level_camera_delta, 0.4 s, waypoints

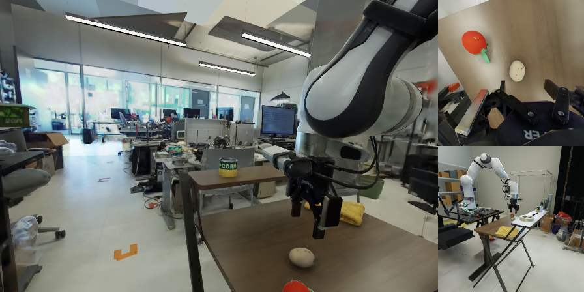R 216 235 378, 0 100 0, -16 0 99, 78. Camera 329, 1 16 99, 100 -6 0

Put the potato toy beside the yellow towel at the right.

R498577493500498500501
